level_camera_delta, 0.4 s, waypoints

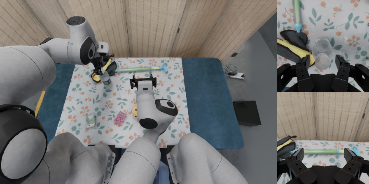R 17 639 370, -6 42 91, 100 0 6, 85. L -235 652 426, 0 100 0, 6 0 -100, 54. Camera 873, -1 92 39, 100 1 0

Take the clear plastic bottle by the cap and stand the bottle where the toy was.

R500500500499501500499 L501458500500500500518
